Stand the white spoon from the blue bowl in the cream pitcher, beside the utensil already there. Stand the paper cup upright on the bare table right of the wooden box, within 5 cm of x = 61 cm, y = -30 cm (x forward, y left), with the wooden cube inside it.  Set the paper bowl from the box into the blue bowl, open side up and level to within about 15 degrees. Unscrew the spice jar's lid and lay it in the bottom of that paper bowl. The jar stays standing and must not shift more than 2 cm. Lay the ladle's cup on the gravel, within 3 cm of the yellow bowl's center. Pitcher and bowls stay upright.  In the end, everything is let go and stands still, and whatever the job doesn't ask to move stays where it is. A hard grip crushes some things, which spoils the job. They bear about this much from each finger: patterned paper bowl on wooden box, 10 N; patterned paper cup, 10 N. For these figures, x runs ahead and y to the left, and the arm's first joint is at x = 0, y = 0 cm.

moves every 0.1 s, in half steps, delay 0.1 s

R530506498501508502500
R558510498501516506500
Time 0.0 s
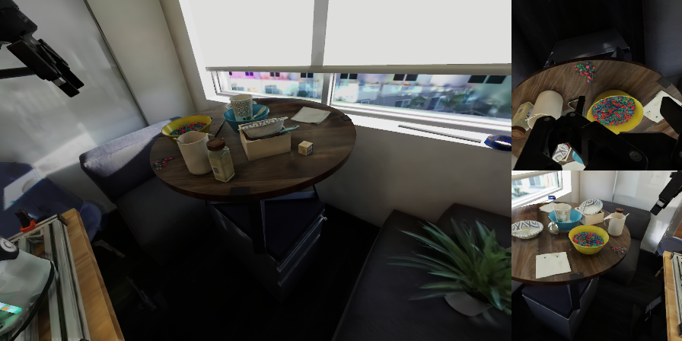C537 R390519367519596519448494585089e316455251

R571512497501518506500
R590516500501522508500
R597516501501522508500
R606514503500524509500
R582508503498518505500
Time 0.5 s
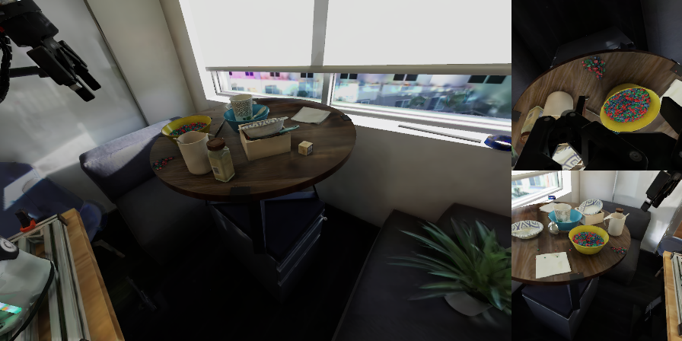C537 R399521366517597518457491590089e317451256

R585508504498518505494
R589508504498518505494
R604510502500522504495
R584506502500518504500
R587510503500520504500
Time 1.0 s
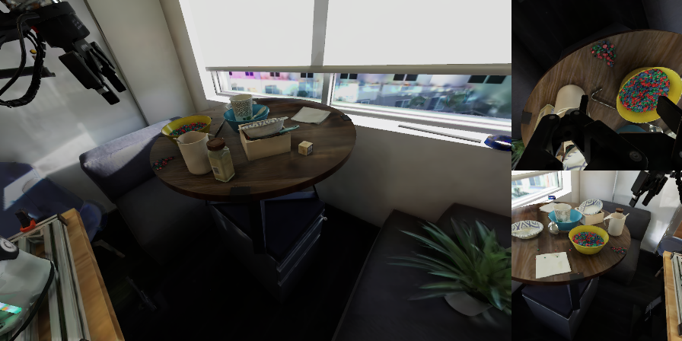C537 R413524365514598517469488594083e322443267

R591510503498520505500
R603512500499524507500
R583508500498520505500
R589510502498522505496
R593510503498524505500
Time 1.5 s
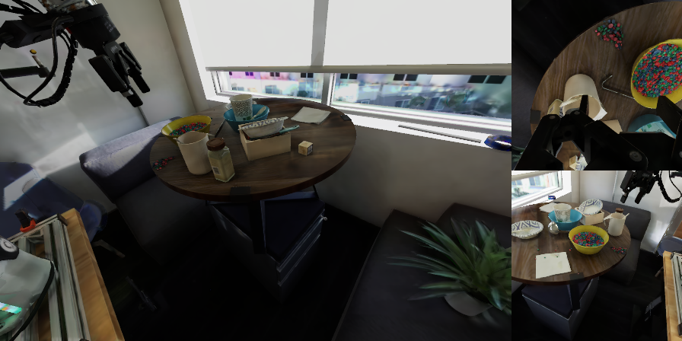C537 R429526365511598516481486597082e332437277

R604512502500526504500
R583510500500520504500
R588512500498520505500
R592512501498524505500
R605512499498526505500
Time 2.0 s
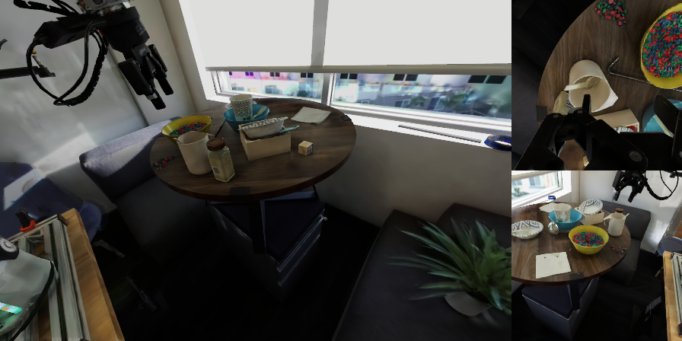C537 R442529364508598515494485599078e343434285

R585510499499520503500
R590512500498522505495
R594512500498524505495
R605512499499526507500
R583510500498520505500
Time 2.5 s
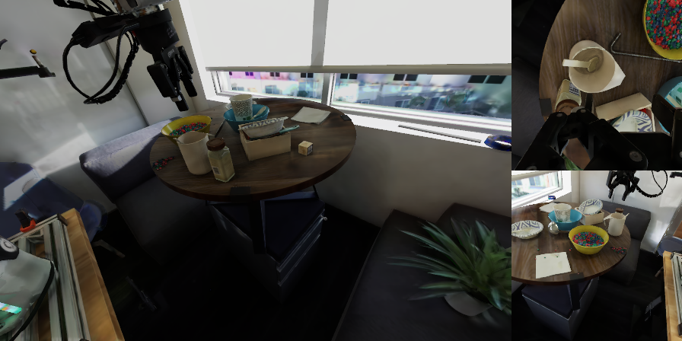C537 R456531364506599515507484599073e354433292

R587512499498520505500
R589512498499524507500
R600512497498526510500
R579508496497520508500
R582512497498522510495
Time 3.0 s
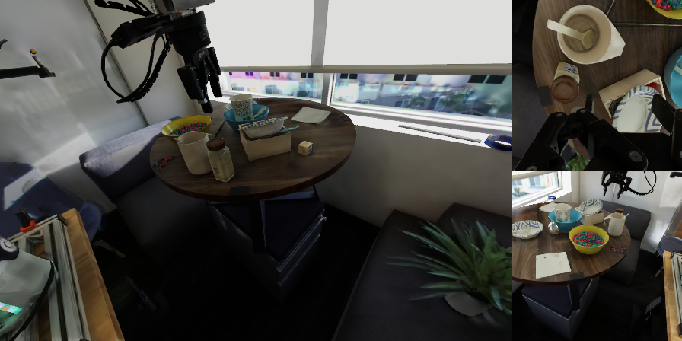C537 R471534363505599515520484597073e367434297

R584512498498524510495
R595512497499526512500
R575508497500520509500
R581510499500522509500
R583510500500524511500
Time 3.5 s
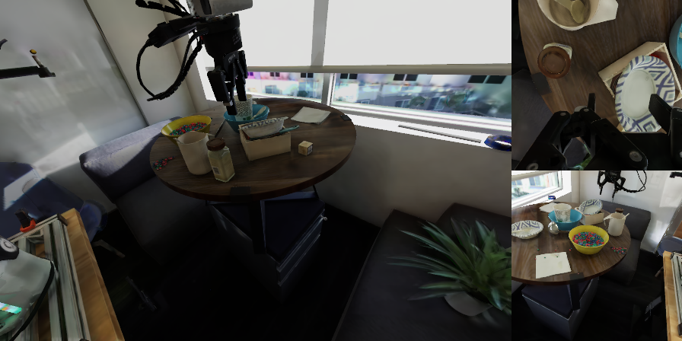C537 R485537362503599515532485594068e380437302

R593510503501526513500
R573506502500520511500
R580510504502522510495
R583510505503524512495
R594510504503528512500
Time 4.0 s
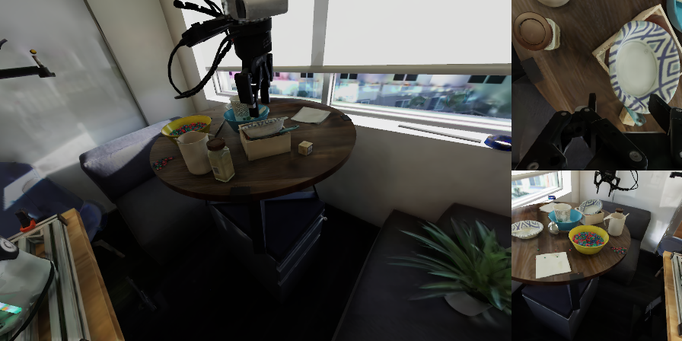C537 R499539362500599514543487589065e391443306

R574508504502522510500
R580510504502522510500
R583510505503524512500
R596510504504526514500
R577506505502522510500
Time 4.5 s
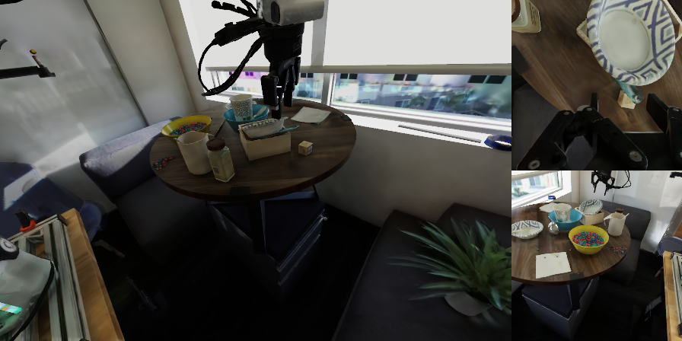C537 R512542361497599515555489583063e403451310

R577510505502520510500
R570510506502520510500
R567506508504520509500
R563504505503518507500
R548502505502514505500
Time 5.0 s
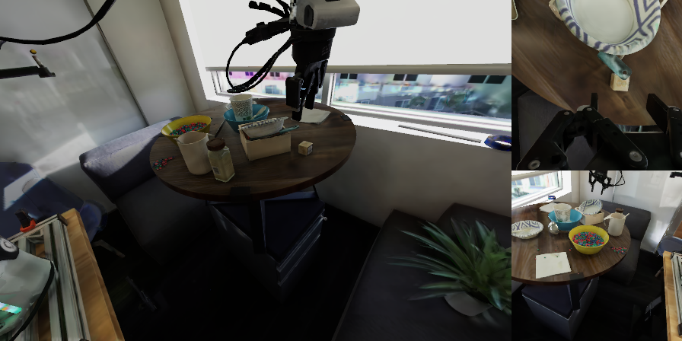C537 R523544361495599516563491577063e413461312

R534508507502512505496
R521512508501510508500
R515514509501508508500
R511514506501506508500
R511510504501506506500
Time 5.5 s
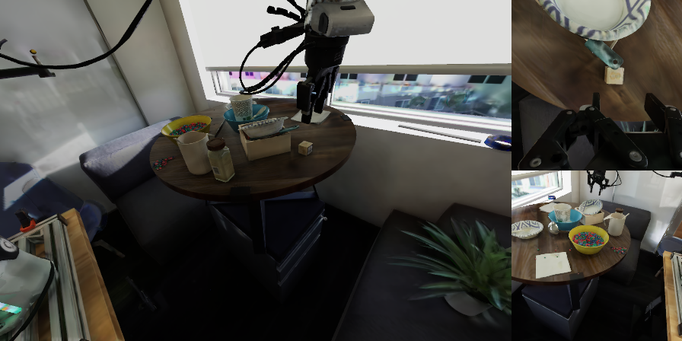C537 R529547361493598516567493574059e420469313

R506510504501506506500
R504508505501506506500
R502508504501506506500
R502502504502504504500
R501498502502504504500
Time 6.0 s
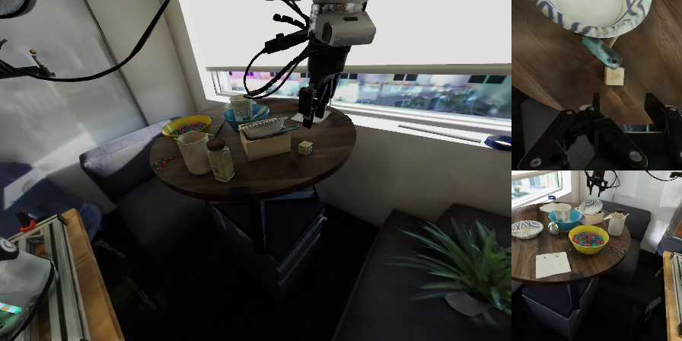C537 R530550362491598515568495573059e422473314

R499494503
R499492503
R498492501
R498494501
R498494501
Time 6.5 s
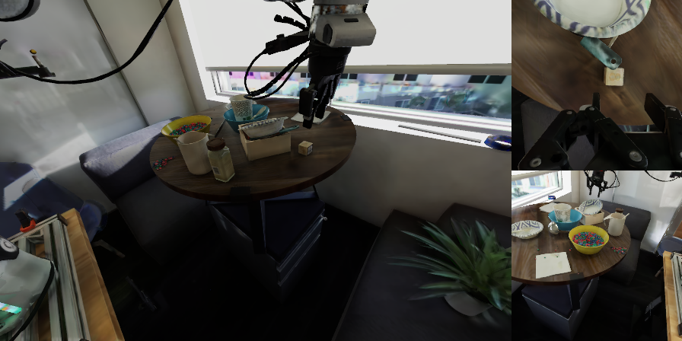C537 R530550362490598516568495573059e422474314

hold
hold
hold
hold
hold
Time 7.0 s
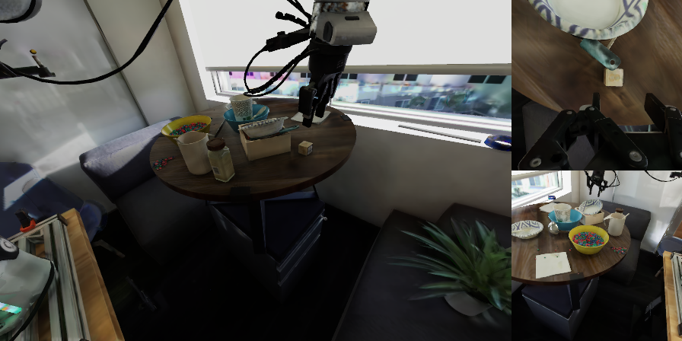C537 R530550362490598516569495572059e423475314

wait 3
R498522505499500503500
R493544510
R491564515498500505500
R493572518498500505500
R496562519
R500552520498500501500
R502540519
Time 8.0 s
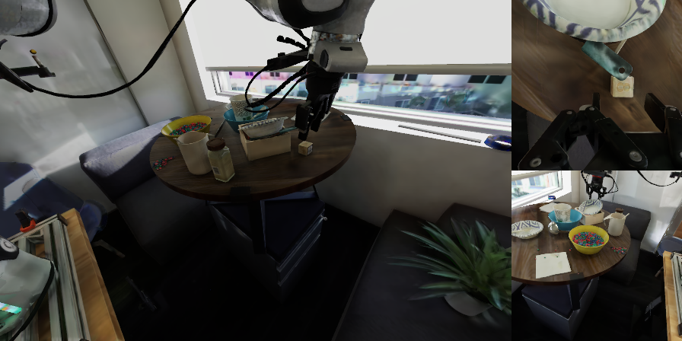C537 R527560363485598515569500572059e425478315

R504532518
R505528517
R505524515
R504524514
R503522512
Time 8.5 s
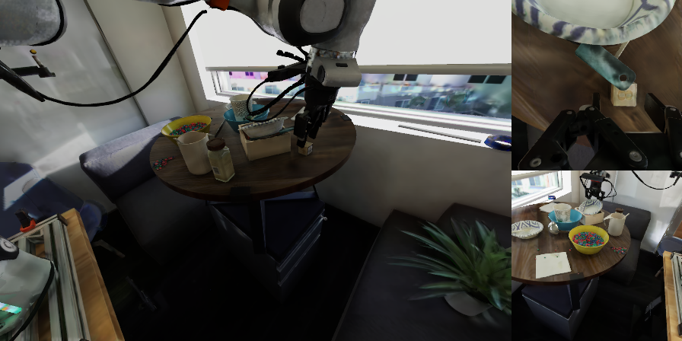C537 R527566364484598514569501572059e425481316

R502522510
R500522511
R500518509
R498514510
R498508510
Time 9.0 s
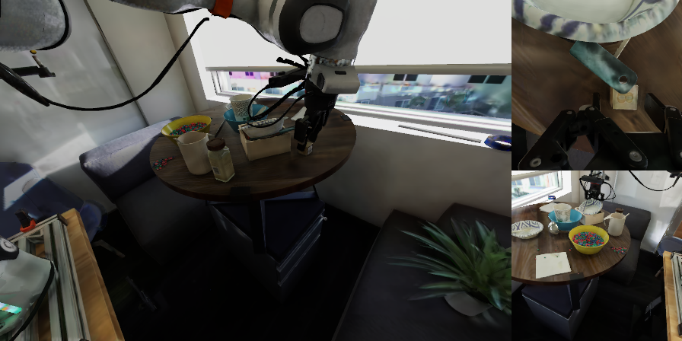C537 R527569365484598514569501572059e426482317

R498506510
R497504508
R499504507
R496504506
R495500502
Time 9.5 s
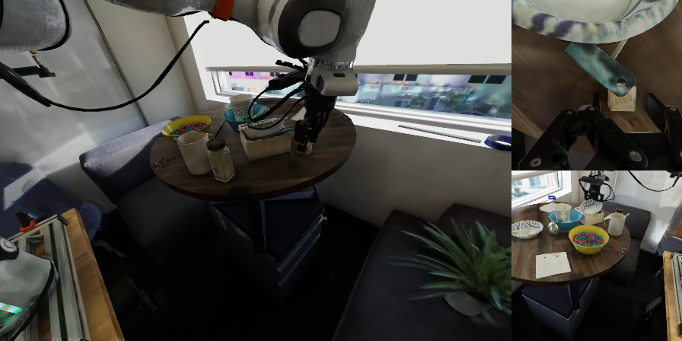C537 R528570366485598515569500572059e426482317

R494496501
R495492498
R497492497
R498494496
hold
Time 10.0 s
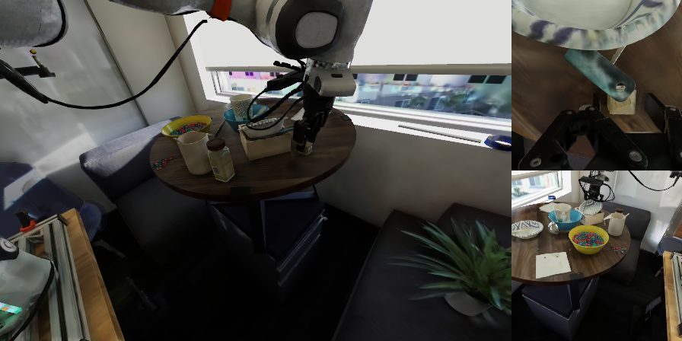C537 R527570366486598515569499572059e425481317

hold
hold
hold
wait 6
R502500499498500501460
R502500499498500501460
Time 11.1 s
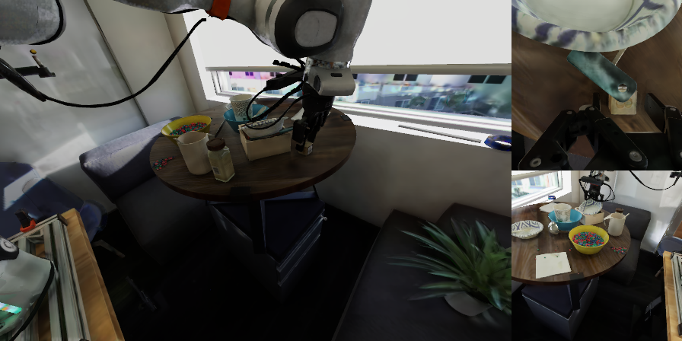C537 R527570366485598515569499572057e425481317

R502500499498500501460
R502500499498500501460
R502500499498500501463
R502502499498500501471
R502502499498500501471
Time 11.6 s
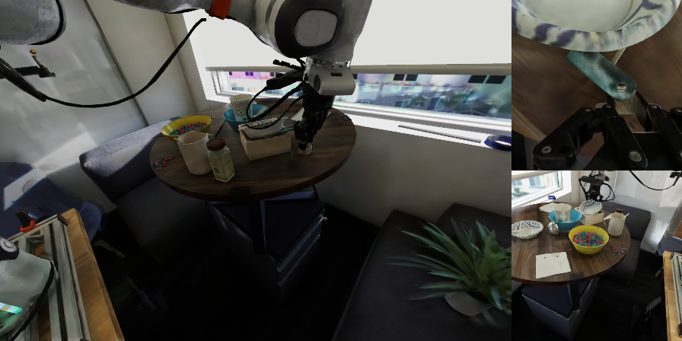C537 R527570366486598515569499572029e425481317

R502502499498500501471
hold
hold
hold
hold
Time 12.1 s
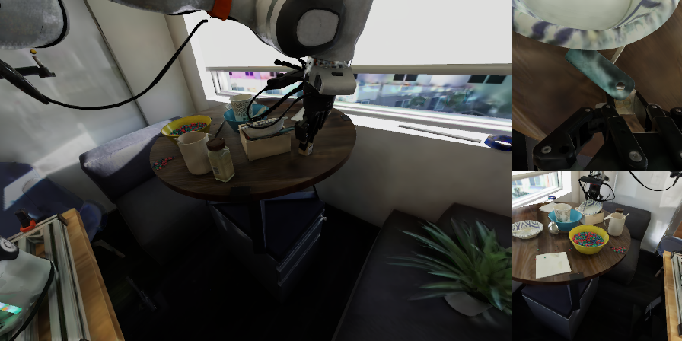C537 R527570366485598514569500572029e425482317

R501470488
R505438476
R511396471504500494490
R515362469507500490490
R507340475507490486490
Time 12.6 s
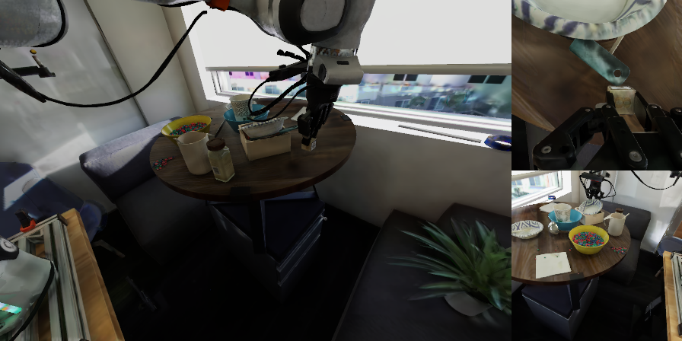C537 R530563364487598514570499572029e425480316

R497330484503480483490
R469348514501468482490
R447370543499462483490
R428416565497462488490
R415454575495462493490
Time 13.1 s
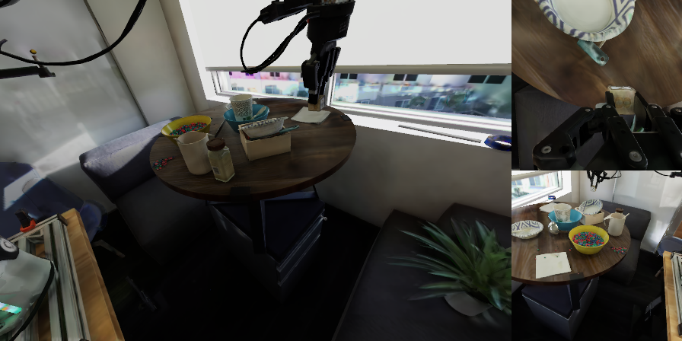C537 R530535365497599515562490578029e419470315

R412480572494464496490
R433494545496472500490
R435498542497476499490
R436498544497476499490
R430498555497474497490
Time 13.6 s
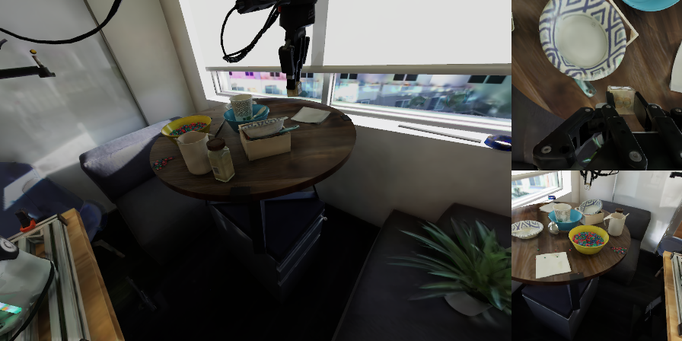C537 R520531378496599511550492586029e414464319

R441496544497478497490
R439494549498478496490
R438494552498476496490
R433496560498474496490
R446496546498478496490
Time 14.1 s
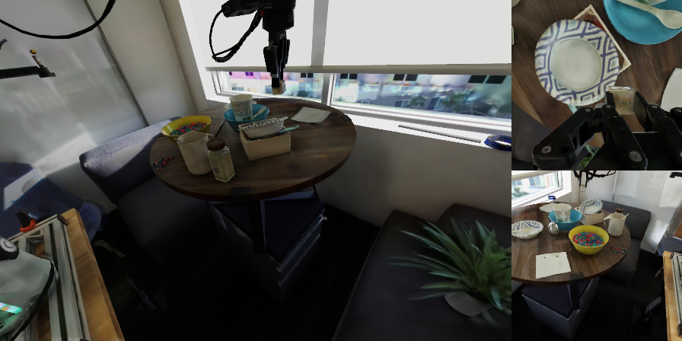C537 R510531389495600507540495591029e410462322

R443498549498478496490
R441498550498476496490
R434498558497472497490
R445496544498476496490
R440498548498478496490
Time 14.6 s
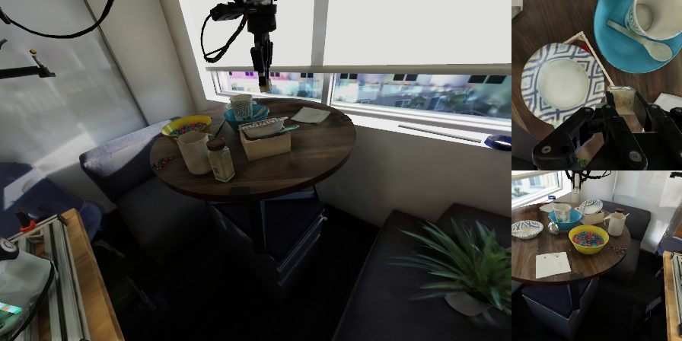C537 R501531401496600504530497595029e407462326

R439500551498478496490
R432500559498476496490
R445500544498480496490
R446502546498480496490
R451504542498482496490
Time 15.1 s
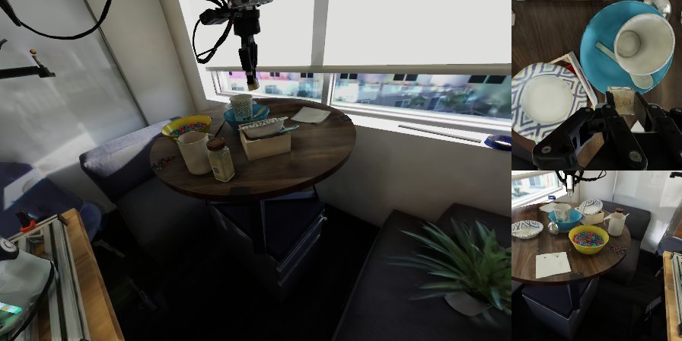C537 R492532411496600502521499598029e404462330

R452504541500482496490
R457506537500482496490
R464506531500484496490
R470506526500486496490
R476504524501488497490
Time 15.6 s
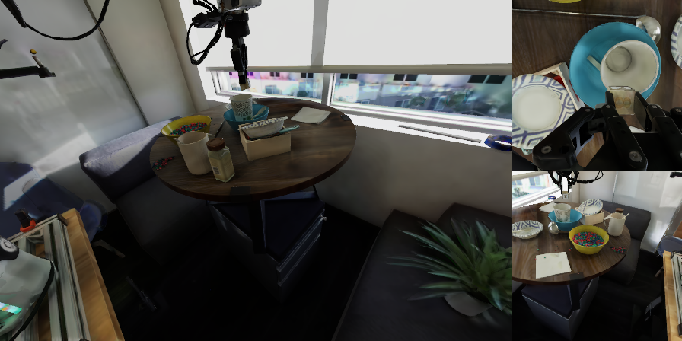C537 R484532419498600500513501599029e401462333

R479504522503488497490
R482506519503490497490
R484506518503490497490
R484508518503490497490
R485508520503490497490
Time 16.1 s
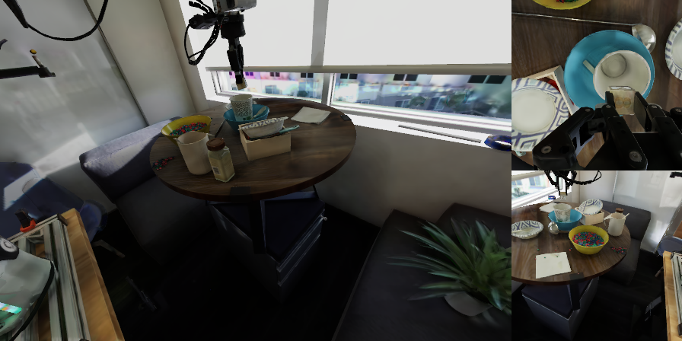C537 R482532421499600499511501599029e400462334

R488506516503490497490
R490506511501492497490
R492504508504492498490
R494504507504494498490
R496504506504494498490
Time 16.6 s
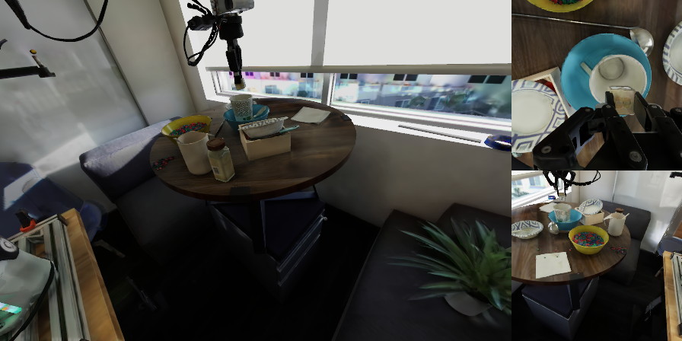C537 R480533423499600499509501600029e400462335

R496504506504494498490
R495502504502494499490
R494502501502494499490
R495498498
R494496496
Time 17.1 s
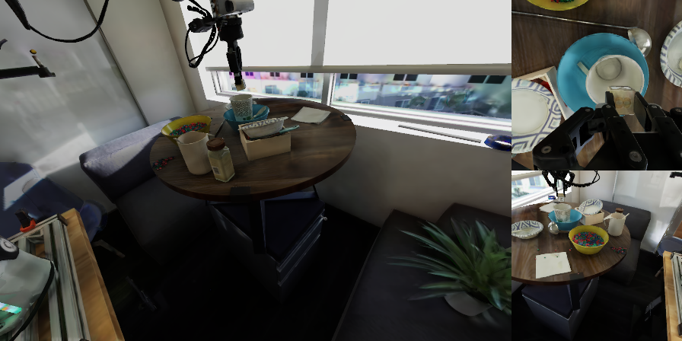C537 R480534424500600500507500600029e400462335

R496494495
R496494495
R497496497
hold
hold
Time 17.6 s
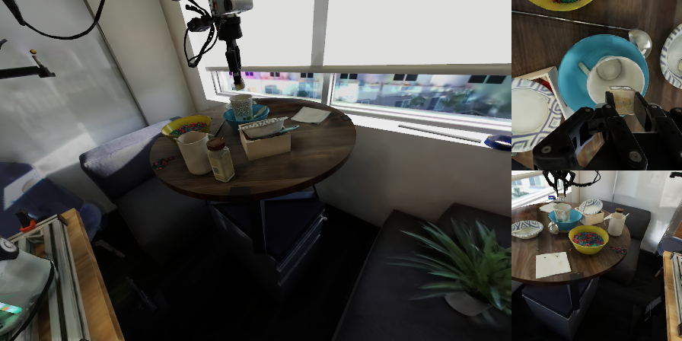C537 R480533424500600500506500600029e399461334

hold
hold
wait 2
R503522501
R501546502
R501566502
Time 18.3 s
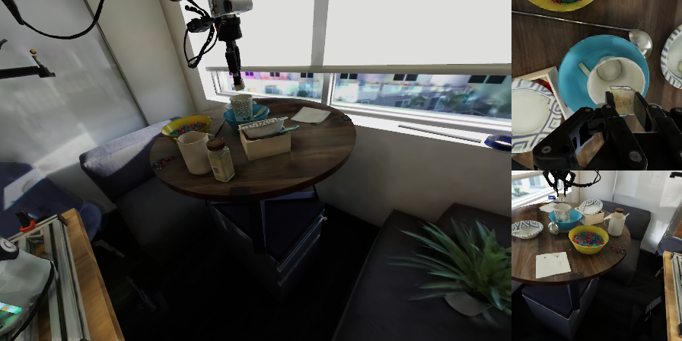C537 R479534424500600500506500600029e399461334

R502578499
R503582501
R504582500
R506572499
R506562499
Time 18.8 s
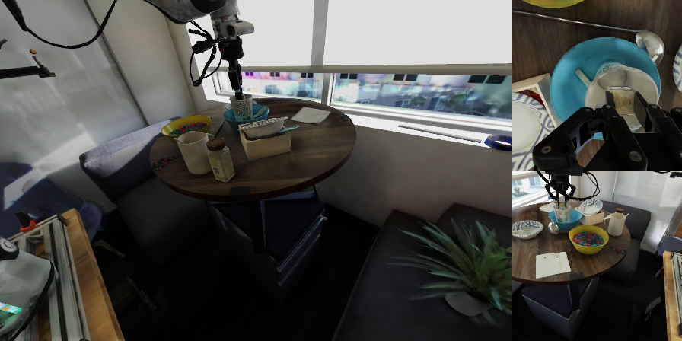C537 R479547424500600500505500600029e399461334

R507546501
R507534501
R508522503
R508512503
R508508503500502500514
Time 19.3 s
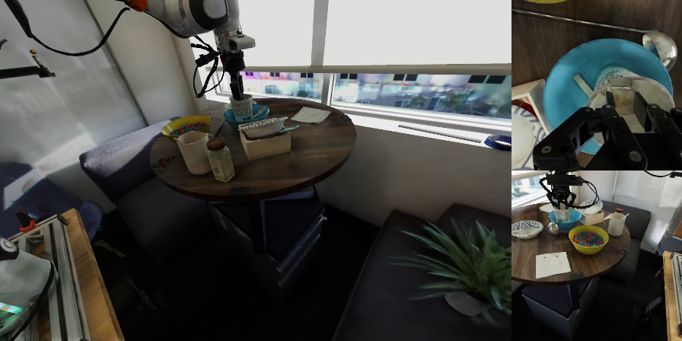C537 R479554424500600500505500600029e400463335

R508506503500502500509
R508506503500502500509
R508506503
R508506503
R506504504
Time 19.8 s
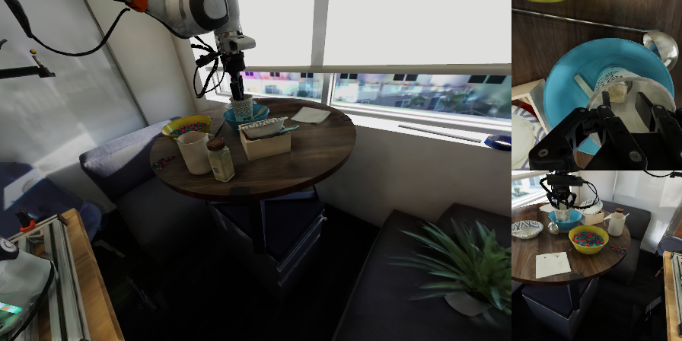C537 R479555423500600500505500600038e400463335

R506502504
R504500505
R504500505
hold
hold
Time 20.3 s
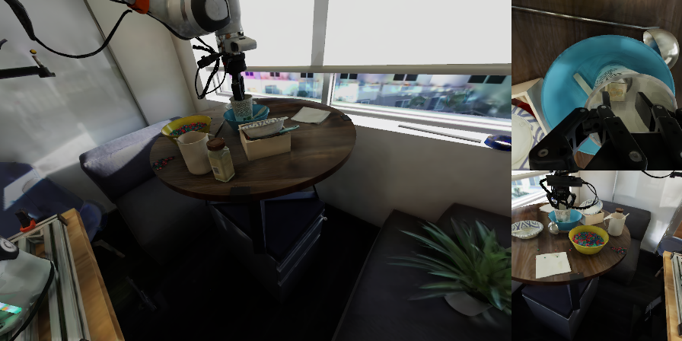C537 R480555424500600500505500600038e401463335

R498470501
R497440499
R493410494
R487392490498498501500
R481410487499484498508
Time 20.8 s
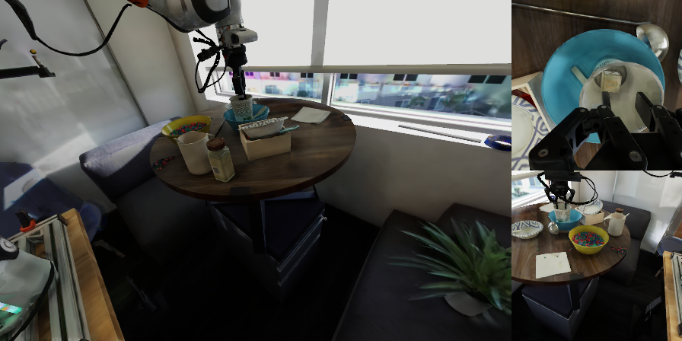C537 R481549425501600501506499600038e400463335

R477438484501468493508
R474466481500456491513
R473486475501450488507
R474492470502446486514
R472492466502444484508
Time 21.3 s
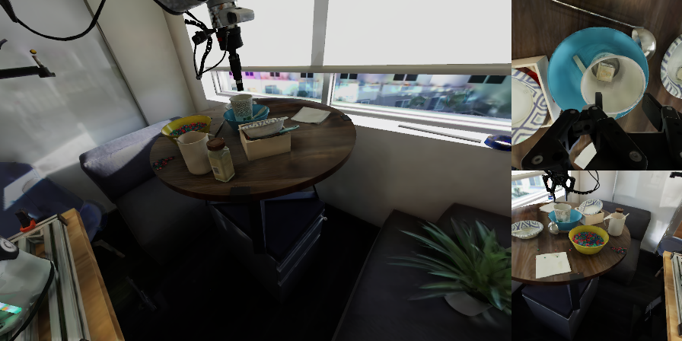C537 R481539425505600504488496599054e397458332

R470490463502444484513
R468488462502444484507
R468488462503444483513
R467488460503444483507
R469490459503444483512
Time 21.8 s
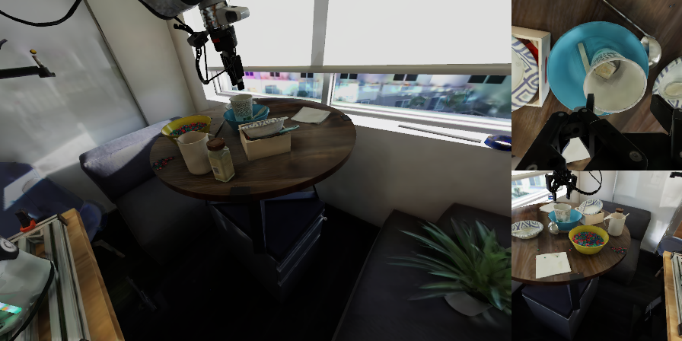C537 R479538424512599510458495591074e394452327

R467490460503444483506
R469490464502452484511
R469492465501458487506
R472492471500466491506
R473494475501472493500
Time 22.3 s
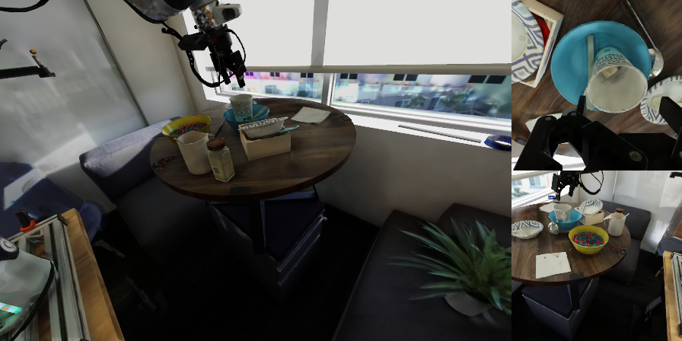C537 R478537421516597516436498577087e390447322

R477494477502480495500
R478496481501486497500
R479496483501490497500
R481496487502492499500
R481496487502494499500
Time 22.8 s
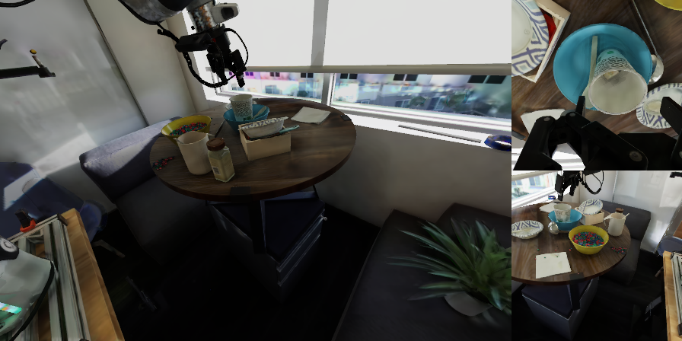C537 R477537420518597518429500570089e388445320

R481496487
R486498489
R490500493
hold
hold
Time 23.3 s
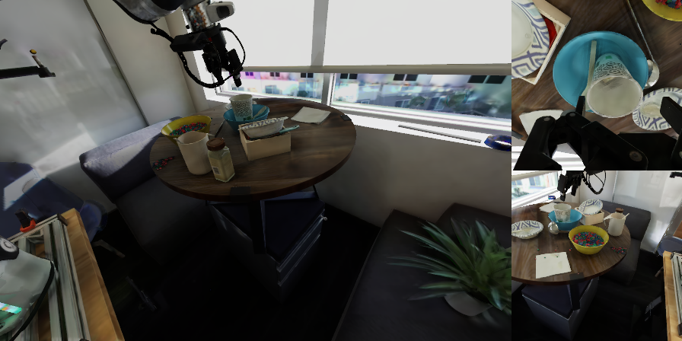C537 R474536418518597519427500569089e386444318

R504502505
R504500505
R504500505
R504500505
R504500505
R504500505
R504500505
R504500505
R499520498509500491500
R493540490517500484500
R485564480524500476500
